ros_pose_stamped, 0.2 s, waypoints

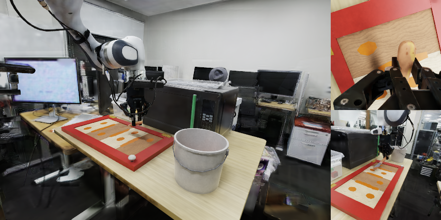R 548 -107 108, -11 -15 -98, -94 33 5, 23. Camera 74 -554 354, 81 52 -27, 55 -83 5
pose: {position: {x: 0.5477, y: -0.1070, z: 0.1079}, orientation: {x: 0.576, y: -0.812, z: 0.031, w: 0.088}}
gripper: {position: 0.0233}

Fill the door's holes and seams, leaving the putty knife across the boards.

pose: {position: {x: 0.5593, y: -0.1012, z: 0.0583}, orientation: {x: 0.699, y: -0.714, z: -0.037, w: -0.034}}
gripper: {position: 0.0003}
